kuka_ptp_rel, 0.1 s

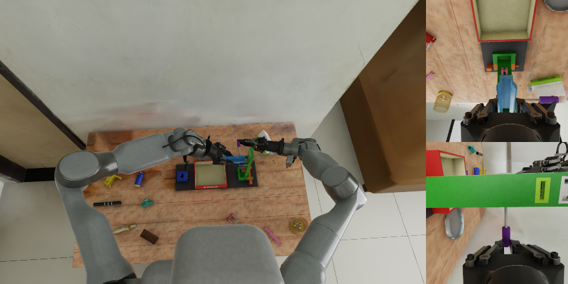R joints 19 48 -111 50 -38 43 75, 588 -163 176, 24 97 -8, 1 9 100, 13. L joints 140 66 -89 -88 104 -16 -29, 491 -120 198, 2 -67 -74, 100 2 0, 30. Camera 48 -18 1272, 44 -2 -90, -4 -100 0

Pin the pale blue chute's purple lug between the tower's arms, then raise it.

R: GRIP(0.0)
L: GRIP(0.0)
